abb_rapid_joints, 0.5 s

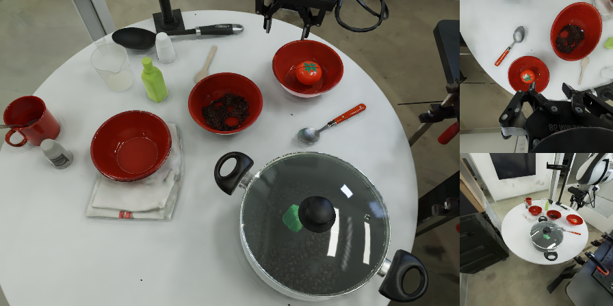R joints -15 34 -10 -121 14 154 67, 511 -251 150, 2 3 -100, 97 -23 1, 70. Camera 580 302 667, 5 -46 -89, -100 -7 -2
MoveAbsJ [-15.5,33.9,-9.9,-121.3,14.2,154.2,66.8], vmax, fine, tool0;
g_MoveTo 69.9;

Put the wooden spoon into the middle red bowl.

MoveAbsJ [-14.0,45.2,-11.2,-101.5,11.9,145.1,71.1], vmax, fine, tool0;
g_MoveTo 70.4;
